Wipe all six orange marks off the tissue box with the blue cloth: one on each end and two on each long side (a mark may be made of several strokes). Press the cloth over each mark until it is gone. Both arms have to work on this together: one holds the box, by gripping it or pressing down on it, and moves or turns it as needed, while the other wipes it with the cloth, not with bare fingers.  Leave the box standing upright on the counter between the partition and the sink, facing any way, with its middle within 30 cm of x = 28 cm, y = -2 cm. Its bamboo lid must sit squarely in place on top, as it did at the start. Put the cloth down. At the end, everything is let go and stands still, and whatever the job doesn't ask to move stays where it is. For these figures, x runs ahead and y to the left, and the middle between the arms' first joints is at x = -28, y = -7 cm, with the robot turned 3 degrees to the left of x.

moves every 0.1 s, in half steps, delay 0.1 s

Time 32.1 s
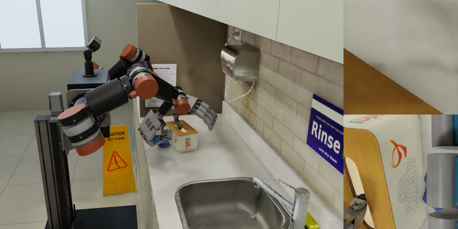C520 R497683662564542564577459451000e470586599 L528683710510592538599488502144e456604780

hold
hold
hold
hold
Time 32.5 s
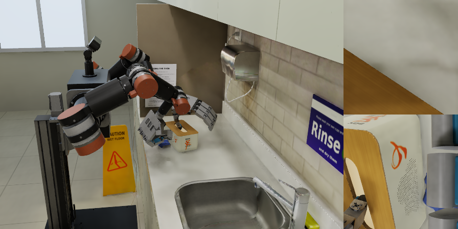C520 R497683662564542564577459451000e470586599 L528683710510592538599488502144e455604780

R495502505509508505514 L500494500
R490504511519516509506 L500486500
R484506516528526514505 L500484500
R479508521536534519500e519502450 L500488500
R476510523539536524509e528514447 L508494499
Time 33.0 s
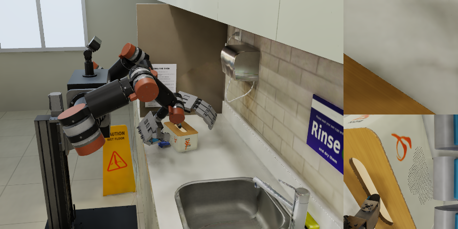C520 R493684667572536560569480430007e475587590 L527680710510592539599488502145e455603781

R479512521537536524506 L518498499500502500500
R480512525535536525508 L526500502500506500500
R480514527532536529506 L531500507500508500500
R482514528530536533509 L535500511500508500500
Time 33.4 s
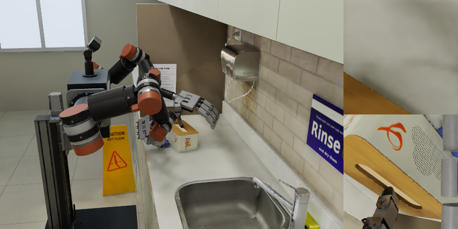C520 R490687673580534549548512413017e482593579 L530679709511592538599488500145e455603781

R500500500500500500507 L500500500500500500500
R500500500500500500500 L500500500500500500500
R503498510509512505500 L505500497
R496504501503504507500 L496500499
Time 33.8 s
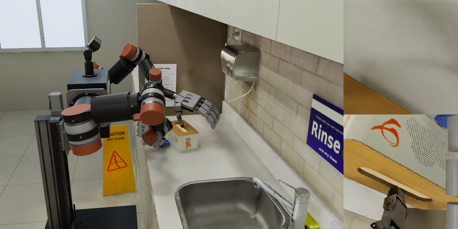C520 R489687675582536545540520411023e486599575 L531679709511592537599489498145e455603782

hold
hold
hold
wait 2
R495504505501502504540 L493504495
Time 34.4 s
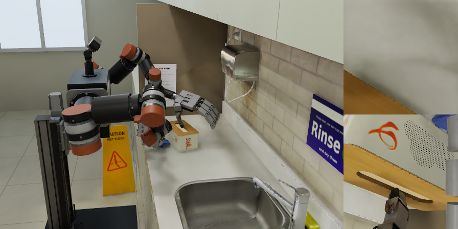C520 R489687675581536546541521411023e487601574 L531679709511592537599489498145e455603782

R490506511503506508540 L483508491502500498500
R485510518508508515525 L489510494
R480512523511512520509 L496510497
R482514526515516522500 L500510500
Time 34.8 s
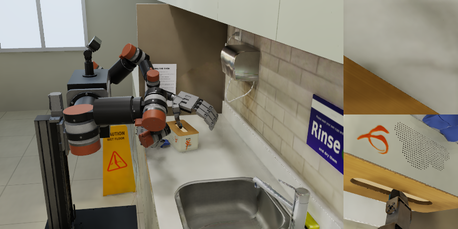C520 R486689678580542542532529410067e489607573 L529681708512592538599488498144e456604781

R482514524516518527500 L500508500
R485514522518522531500 L504504503
R486514524522526531500 L510502503
R484516524521528537500 L515500506500502500500
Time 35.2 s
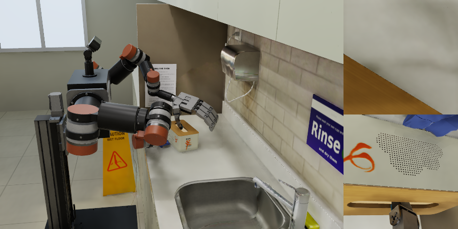C520 R484691683577551537512545412068e493619572 L530682708512592538599488497144e456605781

R484516524518528541500e508570515 L519500507
R486514524514528542500e503558523 L523500509500502500500
R484516524512526544500 L523500509
R484514526507524546500 L525500510500502500500
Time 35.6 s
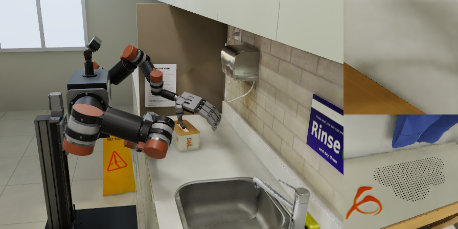C520 R481695689564572528473554420068e494635576 L535682710513592537599488496145e457606782

R486512524503522547500 L525502510
R488508525499524546500 L525502512500502500500
R491506523497524546500 L523502511
R497500522498528544500 L523500511502502500500
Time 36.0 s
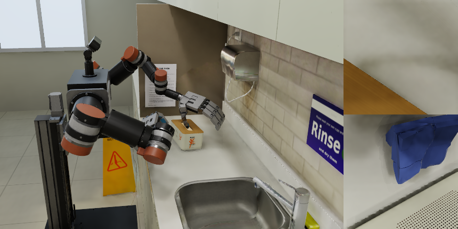C520 R479697694538591518442539428069e494642580 L538681711513592537599488494145e457607783

R500500500500500500500 L500500500500500500500
R500500500500500500500 L500500500500500500500
R508506501498512514500 L485504494
R497498504 L489502494
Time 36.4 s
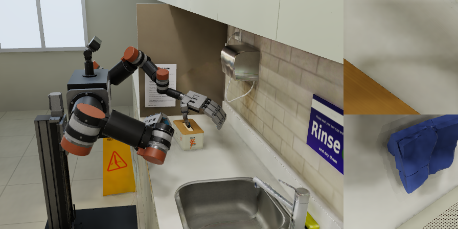C520 R479697695531594515434533432069e494642582 L540681711513592537599488493145e457607783

hold
hold
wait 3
R497498508495506505506
R496496514492512513505
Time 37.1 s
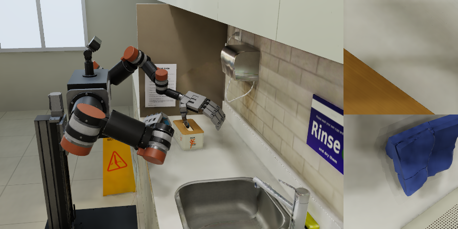C520 R479697695530595513432530433071e493641585 L539681711513592537599488493145e457607783

R491490523491516523512
R490488529488522529510
R487484532488524529514e482442570
R487484532488522529511e478436570
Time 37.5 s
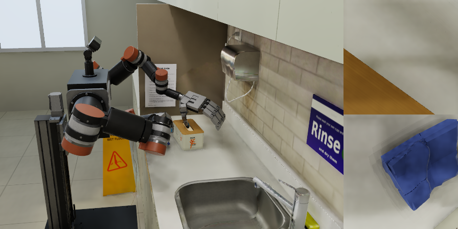C520 R477696700510599500418509444086e491635594 L539681711513592537599488493145e457607783

R492498525489518521511
R495514520491514517507
R496528512497506510500
R500536502
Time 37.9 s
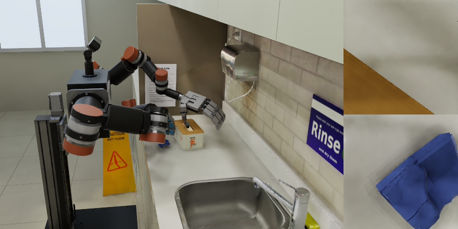C520 R476698704497600494412495452096e488631603 L539681711513592537599488493145e457607783

R500530498
R500522498
R499510494
R496502487500496500500
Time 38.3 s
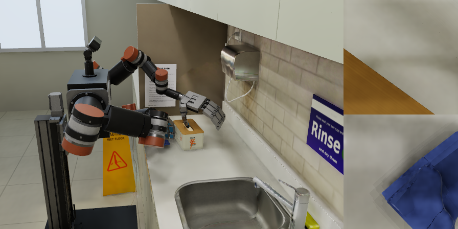C520 R476703704497600494412495452096e489635603 L539681711513592537599488493145e457607783

R488500488500490500495
R481500489500488500495
R477498493500488500494
R475498494500486500500e500482498
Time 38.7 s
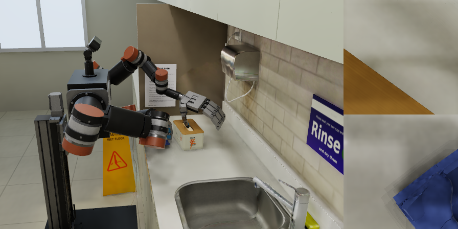C520 R472703702498600494417495445091e490634600 L539681711513592537599488493145e457607783

R475500492500486500495e501482496
R479500491500488498500
R479500489500488500500
R482502487500488500500
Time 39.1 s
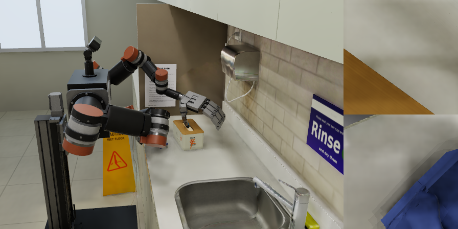C520 R467703700498600494423495437083e490632599 L539681711513592537599488493145e457607783

R486500488500492500494
R488500488500494500494e501488496
R497488492500496500507e498474498
R507474493498498500508
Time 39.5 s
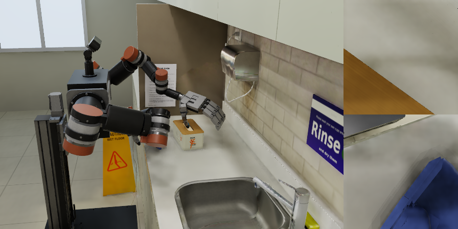C520 R465702697499600493426494433079e491628596 L539681711513592537599488493145e457607783

R516458490500504500511
R520450487500506498508
R533468483505512497505
R545486480508518497500
